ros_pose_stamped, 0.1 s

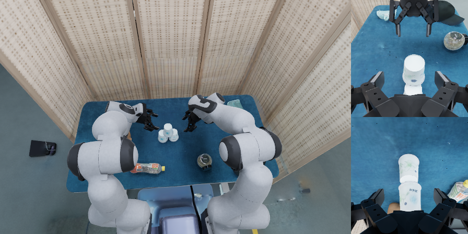R 546 -47 165, -6 57 -82, -100 -9 0, 85. L 536 127 216, 11 -77 -63, -99 -13 -2, 85. Camera -111 25 1256, 55 -1 -84, 0 -100 1
right_pose: {position: {x: 0.5459, y: -0.0473, z: 0.1645}, orientation: {x: -0.705, y: 0.642, z: 0.224, w: 0.202}}
right_gripper: {position: 0.0848}
left_pose: {position: {x: 0.5359, y: 0.1272, z: 0.2159}, orientation: {x: 0.676, y: -0.599, z: 0.329, w: 0.276}}
left_gripper: {position: 0.0848}

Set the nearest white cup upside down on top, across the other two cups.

right_pose: {position: {x: 0.5456, y: -0.0475, z: 0.1643}, orientation: {x: -0.705, y: 0.642, z: 0.223, w: 0.201}}
right_gripper: {position: 0.0847}
left_pose: {position: {x: 0.5280, y: 0.1315, z: 0.2157}, orientation: {x: 0.674, y: -0.607, z: 0.312, w: 0.283}}
left_gripper: {position: 0.0847}
